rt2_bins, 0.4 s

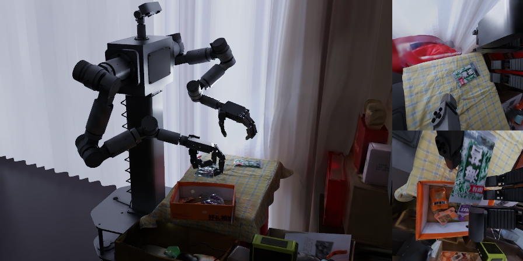R 382 -207 134, -5 0 -100, -97 23 5, 66, tips -58 -54 144, -78 -132 143, -52 -146 140, -6 -90 63. L 417 176 164, -10 -2 -99, 97 24 -10, 96, tips -59 61 142, -81 168 130, -59 195 128, -11 105 32. Camera 907 -1738 897, -32 88 -34, 94 35 0

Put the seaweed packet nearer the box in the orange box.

0 129 56 123 123 132 139 131 128 128 128 128 128 128 128 128 128 128 128 128 128 128 128 128 128 128 62 128 128 128 128 128 128 128 128 128 128 128 128
